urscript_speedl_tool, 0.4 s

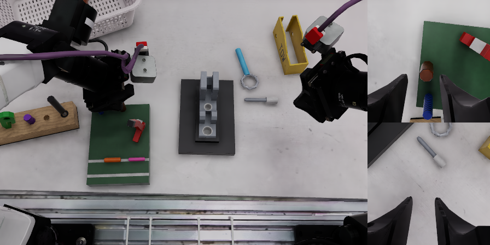R 219 539 259, -49 71 51, 72 -1 70, 26. L -141 607 289, 52 85 10, 15 3 -99, 38. Camera 690, -1 93 36, 100 1 0

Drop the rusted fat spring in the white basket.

speedl(in_tool([0.000, 0.000, 0.000, 0.00, 0.00, 0.00]), a=5) # right
rq_move(177) # right
speedl(in_tool([-0.007, 0.001, 0.016, -0.01, 0.02, 0.00]), a=5) # left
rq_move(140) # left
